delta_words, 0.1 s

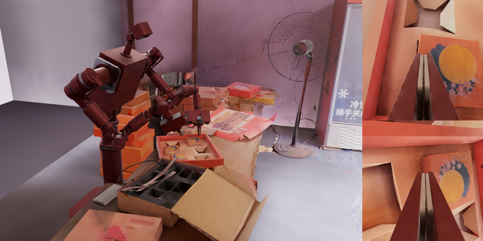R 1 751 1826, 44 82 37, 88 -46 -3, 0. L 111 755 1850, 6 78 -63, -97 -11 -23, 0. Camera 846, 0 34 94, 100 0 0

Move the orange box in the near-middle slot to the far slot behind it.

R left 3 up 4 near 12 tipaway 2 cw 5 tipleft 1 L left 12 up 3 near 7 ccw 5 tipleft 3
